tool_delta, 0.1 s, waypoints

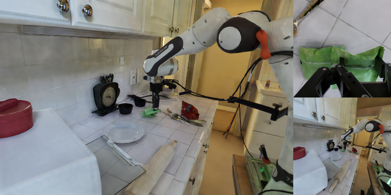R 70 393 978, 0 100 -2, 6 -2 -100, 52. Camera 455, 2 31 95, 100 -6 0

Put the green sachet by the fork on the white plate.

R478529487503500519483
